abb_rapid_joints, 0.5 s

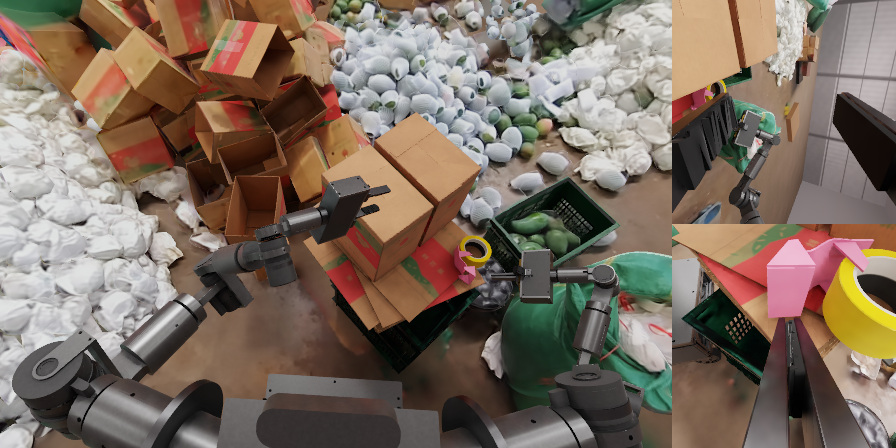R joints 108 -47 -62 -66 74 105 -87, 488 -513 810, 17 78 -60, 98 -21 0, 0. L joints 20 99 -37 -93 -23 81 -124, 495 -85 1229, 53 -77 -35, 21 -29 93, 60. Camera -32 -8 2031, 49 2 -87, 6 -100 1
T_ROB_R: MoveAbsJ [108.1,-46.5,-61.8,-66.0,74.0,105.2,-86.6], vmax, fine, tool0;
T_ROB_R: g_MoveTo 0.0;
T_ROB_L: MoveAbsJ [19.9,98.7,-36.9,-93.4,-22.6,80.8,-123.7], vmax, fine, tool0;
T_ROB_L: g_MoveTo 59.6;

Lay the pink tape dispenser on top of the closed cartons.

T_ROB_R: MoveAbsJ [109.6,-48.5,-64.0,-66.3,72.7,104.0,-86.3], vmax, fine, tool0;
T_ROB_R: g_MoveTo 57.7;
T_ROB_L: g_MoveTo 59.8;
